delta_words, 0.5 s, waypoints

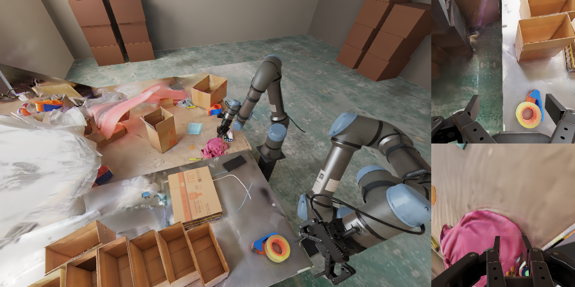R 35 1053 1067, -39 87 -31, 68 50 54, 32. L 263 616 114, -44 88 -15, -30 2 95, 88. Camera 1044, 0 73 68, 100 0 0

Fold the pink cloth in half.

R down 4 open 1
